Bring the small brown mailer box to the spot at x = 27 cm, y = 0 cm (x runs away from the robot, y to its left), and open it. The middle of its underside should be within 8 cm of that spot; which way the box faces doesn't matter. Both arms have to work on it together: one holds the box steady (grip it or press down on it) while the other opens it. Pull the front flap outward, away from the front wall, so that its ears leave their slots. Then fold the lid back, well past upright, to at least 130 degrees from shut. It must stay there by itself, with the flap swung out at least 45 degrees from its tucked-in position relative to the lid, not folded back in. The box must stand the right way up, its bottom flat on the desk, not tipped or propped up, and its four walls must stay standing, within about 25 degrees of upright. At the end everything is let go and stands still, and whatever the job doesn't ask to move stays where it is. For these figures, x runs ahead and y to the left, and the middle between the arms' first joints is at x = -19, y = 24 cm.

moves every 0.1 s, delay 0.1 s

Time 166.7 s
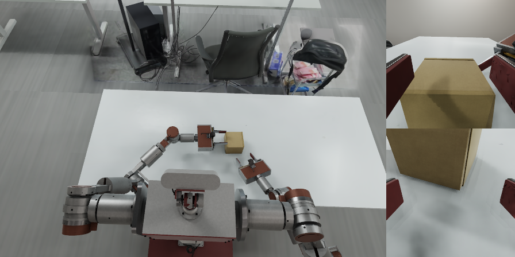C562 R577832375467542585593498537084e637801236 L551813398600501503503499400066e423804333

R498501498
R498501498
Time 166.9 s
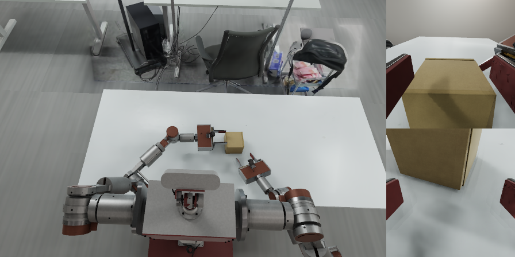C562 R577832375467542585593499537084e637801236 L550813398600501503503499400066e422804333

R498500498
hold
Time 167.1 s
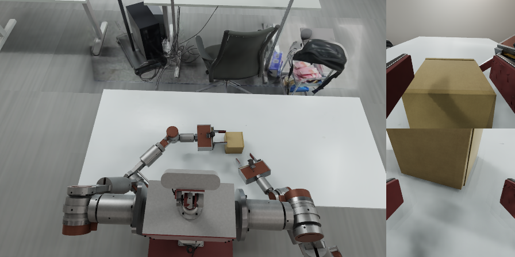C562 R577832375466542584593499537084e638801236 L550813398600501503503499400066e422804333

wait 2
R499501501 L502503502
R497502503 L504507504
